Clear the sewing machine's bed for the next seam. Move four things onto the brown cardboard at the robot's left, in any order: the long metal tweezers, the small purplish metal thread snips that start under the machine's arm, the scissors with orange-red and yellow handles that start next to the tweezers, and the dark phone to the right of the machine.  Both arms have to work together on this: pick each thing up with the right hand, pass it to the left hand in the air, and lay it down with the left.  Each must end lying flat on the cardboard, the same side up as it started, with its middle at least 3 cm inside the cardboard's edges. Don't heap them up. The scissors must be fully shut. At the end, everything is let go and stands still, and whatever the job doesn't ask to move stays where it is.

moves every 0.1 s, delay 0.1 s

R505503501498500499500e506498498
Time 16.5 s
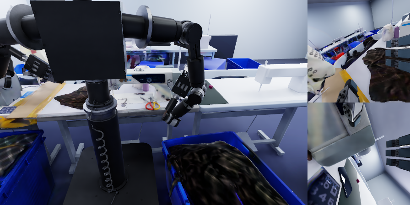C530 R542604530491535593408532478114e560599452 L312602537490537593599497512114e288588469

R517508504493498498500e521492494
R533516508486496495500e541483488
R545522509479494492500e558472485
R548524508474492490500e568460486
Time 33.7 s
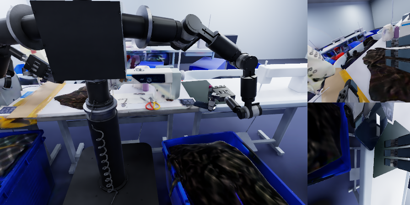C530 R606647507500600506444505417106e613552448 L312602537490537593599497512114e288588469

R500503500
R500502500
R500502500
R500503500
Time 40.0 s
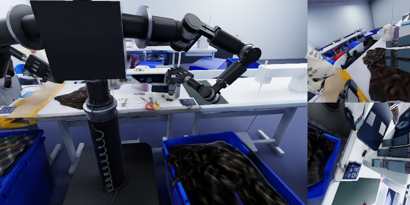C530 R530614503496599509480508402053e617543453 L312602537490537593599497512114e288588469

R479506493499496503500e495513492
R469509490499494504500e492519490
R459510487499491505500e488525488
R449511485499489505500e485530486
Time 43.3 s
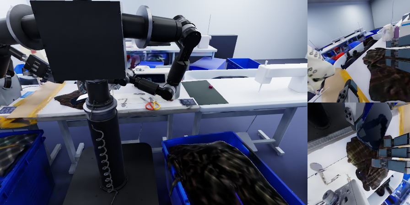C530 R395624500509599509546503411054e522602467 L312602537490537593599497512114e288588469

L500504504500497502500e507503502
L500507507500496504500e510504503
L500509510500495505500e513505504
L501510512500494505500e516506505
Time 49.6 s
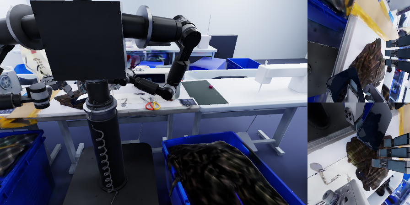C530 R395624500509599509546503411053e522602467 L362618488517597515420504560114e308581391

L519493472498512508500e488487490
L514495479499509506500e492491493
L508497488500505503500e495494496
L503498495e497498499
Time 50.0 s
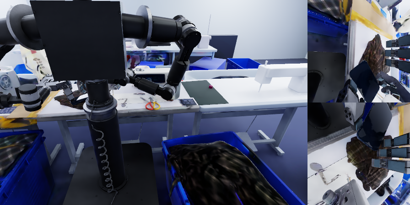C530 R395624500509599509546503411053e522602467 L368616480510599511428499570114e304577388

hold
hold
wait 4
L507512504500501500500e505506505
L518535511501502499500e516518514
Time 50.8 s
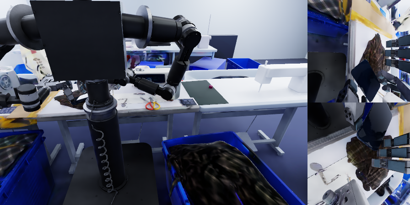C530 R395624500509599509546503411053e522602467 L369616479509599511429498571114e304577388

L518539513e518520516
L508519507e509510509
L502503502
hold
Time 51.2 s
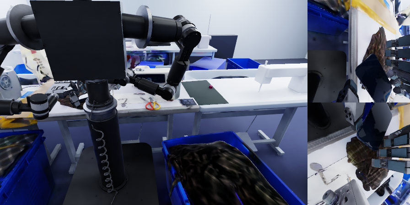C530 R395624500509599509546503411053e522602467 L374628482510599512431498572114e309583393

hold
hold
L499500501500500500490
L499500502500500500490
L500499502500500500492
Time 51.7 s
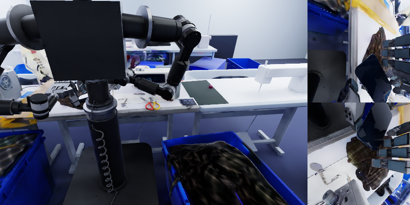C530 R395624500509599509546503411053e522602467 L374628482510599512431498572104e309583393

L500499501501500500489
L499500501501500500492
L499500502500500500489
L499500502500500500492
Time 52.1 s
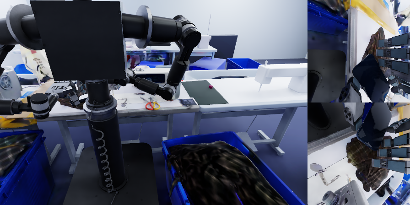C530 R395624500509599508546503411053e522602467 L374627483510599513430498572083e309583393

L499499502500500500490
L500499501500500500492
L500500501501500500490
L499500502501500500491
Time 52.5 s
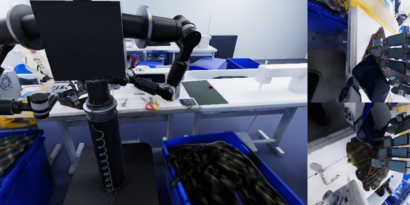C530 R395624500509599509546504411053e522602467 L374627483510599513430498572064e309583393

L499499502500500500490
hold
hold
hold
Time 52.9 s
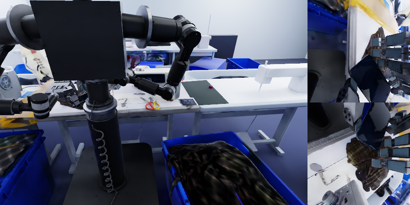C530 R394624499509599508546503412053e522602467 L374627484511599513430498572053e309583394

hold
hold
R500500500500500499540
R500501500500500499540
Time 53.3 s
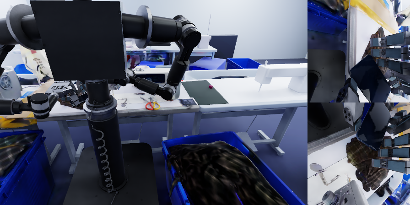C530 R395624499509599508546503411066e522602467 L373627484510599513430498572053e309583394

R500500500500500500526
R500500500500500500514
hold
hold
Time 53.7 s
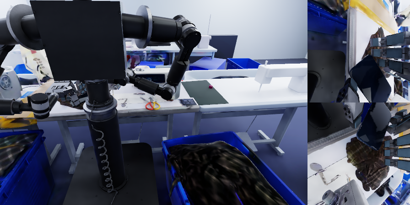C530 R394624500509599509546503411106e521602468 L373627484510599513430497572053e309583394

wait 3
R501500499
R501500498
R502499498
R502498497
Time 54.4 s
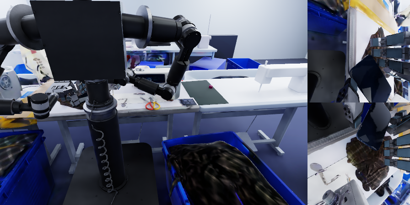C530 R394624499509599509546503412105e521602467 L373627484510599513430497572053e309583394

R502494498
R502490499
R502484500500500500487
R503480501500500500487
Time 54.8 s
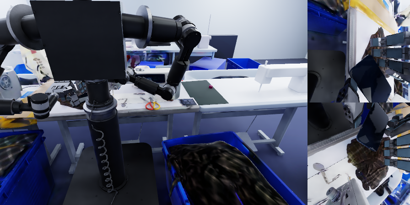C530 R395620498509599508546503412098e521602467 L373627484510599513430497572053e309583394

R504477503500500500489
R505476504500500500486
R503487502
R501497500
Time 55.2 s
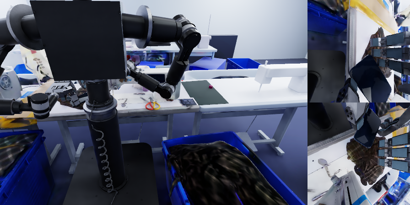C530 R396611499509599509546504412079e520601471 L373627484510599513430497572053e309583394

hold
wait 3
L498501502e498501502
L493505506501501499500e490504510
L486509510501502498500e478506520
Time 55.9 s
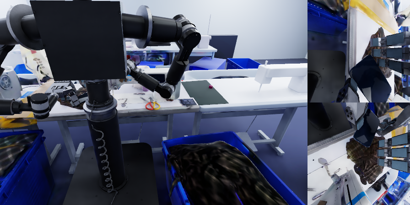C530 R397610500509599509546504411078e520601471 L373628485510599513431498572053e307584395

L478512516500503498500e468507530
L471514523501503498500e461505539
L464515529501503499500e457502546
L455512536500503500500e452495553
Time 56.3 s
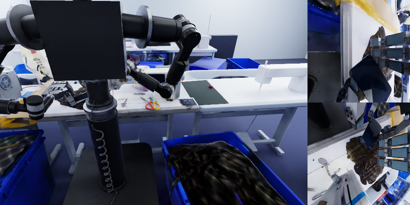C530 R397610500509599509546504411078e520601471 L362633492514598513434499575053e294586409

L449508541e451487557
L444503545501501501500e453479558
L441497546501500502500e458472554
L439490546501498504500e462466551
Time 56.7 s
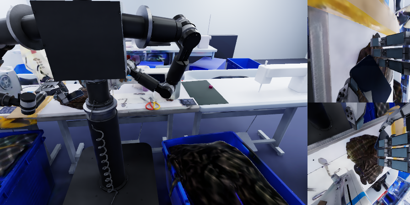C530 R397610500509599509546504411078e520601471 L341636510514598513435499576053e274580431

L441485543501496504500e468464545
L446482539502496503500e474464536
L454481532502496503500e480467528
L465484522501497503500e486473519
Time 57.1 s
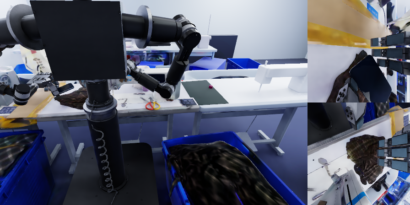C530 R397610500509599509546504411078e520601471 L317629527509598516432494573053e262566448

L480490512e492484510
L492496505e497493504
L498500501
hold
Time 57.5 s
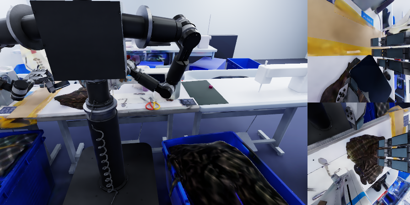C530 R397610500509599509546504411078e520601471 L310626531507598517431493572053e258559453

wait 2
L493505503499500501500e499498502
L474519510496500503500e497491507
L447532517492498505500e494483511
L422533522491495505500e492477513
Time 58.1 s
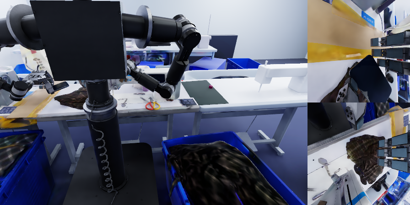C530 R397610500509599509546504411078e520601471 L302631534505599512431495572053e257556455

L410524524492493504500e492474513
L415511520494491503500e494478510
L443502513497493502500e496486506
L477500505499497501500e499495502
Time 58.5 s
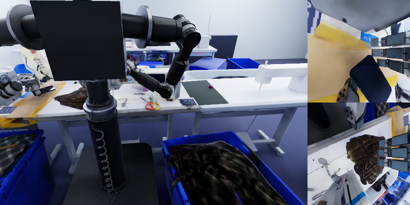C530 R397610500509599509546504411078e520601471 L268639543500600503423498564053e254547459

L497500501
hold
hold
hold
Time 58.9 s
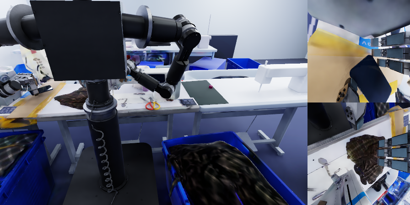C530 R397610500509599509546504411078e520601471 L265640544499600502423498563053e254547459

L500507500e502508498
L499520500e506520495
L500523499e508522494
L500512499e504512497
L501502500
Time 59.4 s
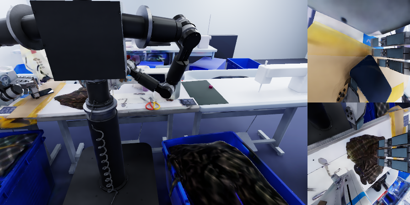C530 R397610500509599509546504411078e520601471 L265646543499600502423498563053e256552458

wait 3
L500501500
L500502500
L500503500
L500503500
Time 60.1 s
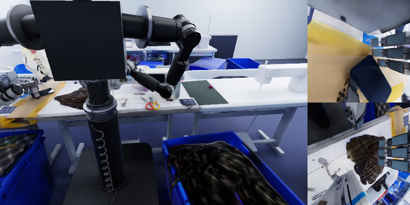C530 R397610500509599509546504411078e520601471 L265647544500600502423498564053e256553458

L500500500
L500500500
hold
hold
L500500500500500500540
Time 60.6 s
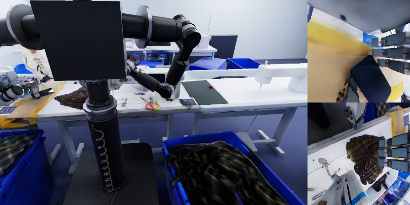C530 R397610500509599509546504411078e520601471 L265647544500600503423498563053e256553458

L500499500500500500540
L500499500500500500530
L500500500500500500518
L500499500500500500511
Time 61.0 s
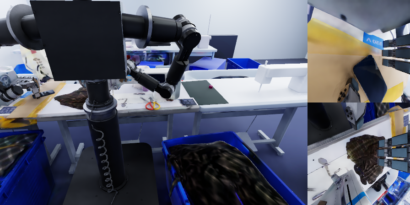C530 R397610500509599509546504411078e520601471 L265647544500600503423498563107e256553458

L500498500500500500505
L500495500
L500492500
L500486500500500500477
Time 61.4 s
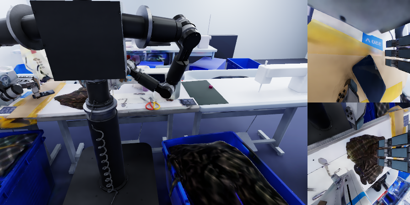C530 R397610500509599509546504411078e520601471 L265645544500600502423498563114e255551458

L499480500500500500477
L499474500500500500461
L499470500500500500460
L499481500500500500508
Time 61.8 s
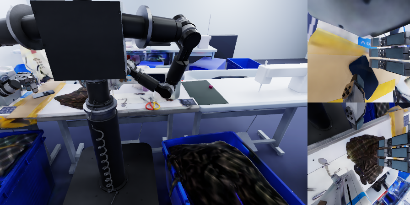C530 R397610500509599509546504411078e520601471 L266635543500600502423499564052e253543460

L500495500
hold
hold
hold
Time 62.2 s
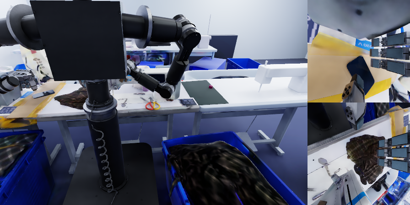C530 R397610500509599509546504411078e520601471 L265633544500600503423498563048e252540461

hold
R503502499e503501500
R511506494e511502500
R521512488500501498500e521504501
R530516484500502497500e528505501
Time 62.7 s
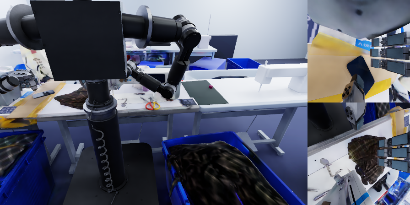C530 R400612498509599508546503411078e524602471 L265633544500600503423498563048e252540461

R538517480499502498500e537504500
R542515476e542503500
R544512474498502500500e544501500
R543509473497502501500e543498499
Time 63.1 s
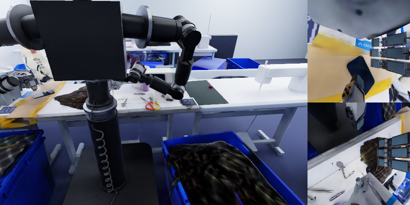C530 R416618488510599505544500410078e539603471 L265633544500600503423498563048e252540461

R541504474496501502500e541496499
R535500477496501502500e535495499
R527499483497501502500e526495500
R516498489e516497500
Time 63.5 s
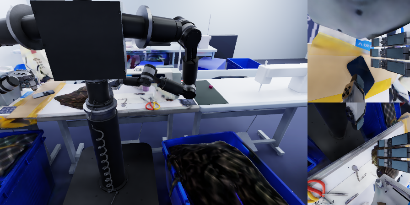C530 R431619477507600499542496409078e554602471 L265633544500600503423498563048e252540461

R506500497e506499500
hold
hold
hold
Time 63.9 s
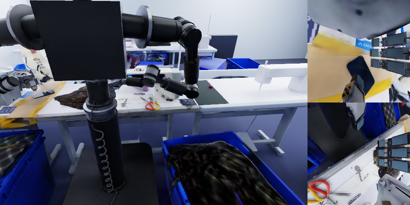C530 R434618475506600498542496409078e558601471 L265633544500600503423498563048e252540461

hold
R502502501499502500500e501500498
R507508505498506498500e502500493
R514515510497510496500e504500488
R522521514495515496500e506499483
R529524517494520496500e507498479
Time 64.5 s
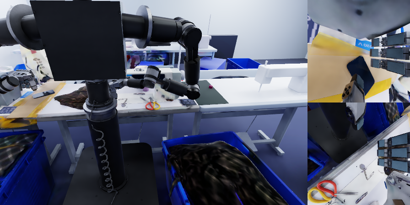C530 R440624479510599492528489405078e559601466 L265633544500600503423498563048e252540461

R536523519495524495500e506498475
R542521518496527496500e506497472
R547516517497528498500e508495470
R550510515499528500500e510493470
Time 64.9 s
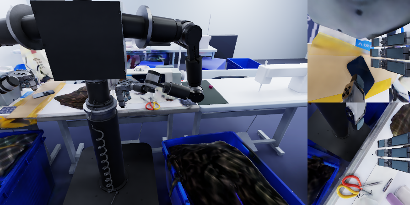C530 R455632486510598482494483402078e562600456 L265633544500600503423498563048e252540461

R550503513501528502500e509492471
R550498510503527503500e508491472
R547493507504524504500e508491474
R541489504505521504500e507491478
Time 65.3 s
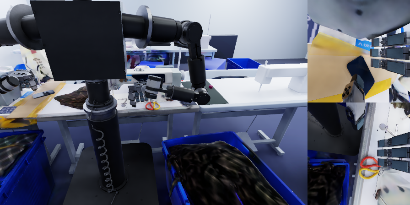C530 R476633491498598482456483412078e565597445 L265633544500600503423498563048e252540461

R535488502505517504500e505492482
R525489501505512504500e505494486
R514494500503507502500e502496492
R505498500e500499497
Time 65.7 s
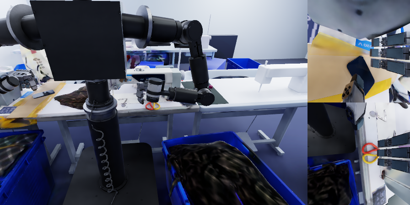C530 R489629492489599491439486422078e568594438 L265633544500600503423498563048e252540461

hold
hold
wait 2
R502502504500503499500e496502500
R508509516502511498500e483506501
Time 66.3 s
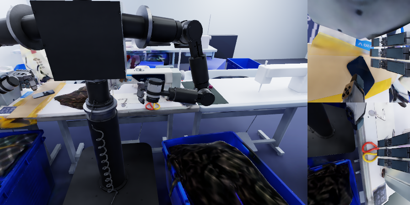C530 R489629492489599491437486424078e564594437 L265633544500600503423498563048e252540461

R515515529504520497500e468511503
R520518534504527496500e455513505
R522517530504531496500e446512506
R521514521503531496500e444509507
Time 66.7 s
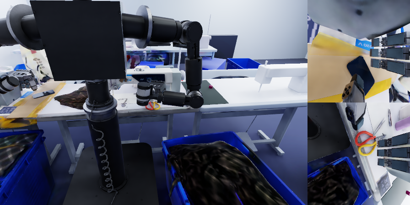C530 R497635503493600499415494447078e552598438 L265633544500600503423498563048e252540461

R517509511502528496500e448505508
R510506503501522497500e458501506
R505503500500513498500e475500504
R501500500500505500500e491500502
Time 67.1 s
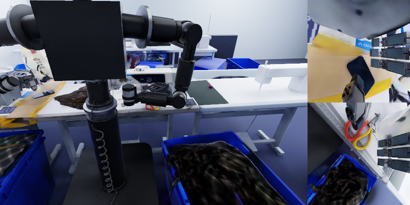C530 R503639508499600503402499481078e534600441 L265633544500600503423498563048e252540461

R500499500
hold
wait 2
R501507500500499500500e502500501
R503518499500498500500e505501501
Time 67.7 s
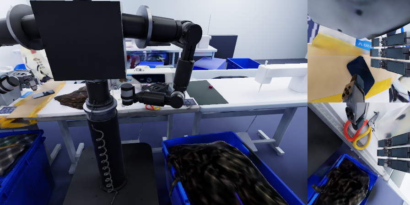C530 R504640508499600504401499483078e532600441 L265633544500600503423498563048e252540461

R504520498e505501501
R503511499e503500501
R501502500
hold
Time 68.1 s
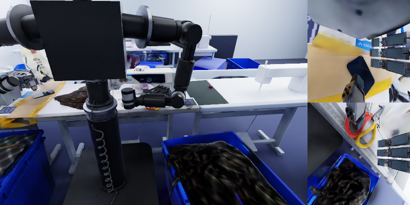C530 R505645507499600503402499483078e533600442 L265633544500600503423498563048e252540461

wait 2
R500501500
R500502500
R500502500
R500503500
R500503500
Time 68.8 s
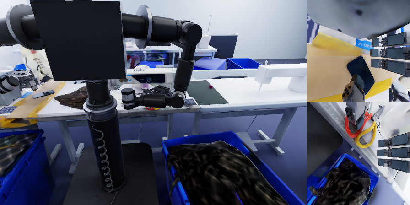C530 R505646507499600504402499482078e533600442 L265633544500600503423498563048e252540461

R500502500
R500502500
R500503499
R500503499
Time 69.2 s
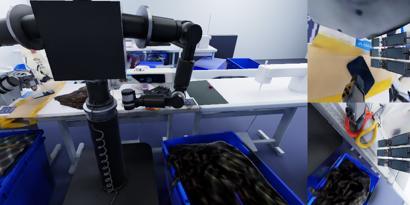C530 R505647507499600504402499482078e533600442 L265633544500600503423498563048e252540461

R500502500
R500502500
R500503500
R500503500
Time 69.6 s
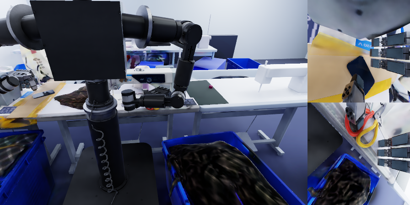C530 R505648507498600505402499482078e533600442 L265633544500600503423498563048e252540461

R500500500
R500500500
hold
hold
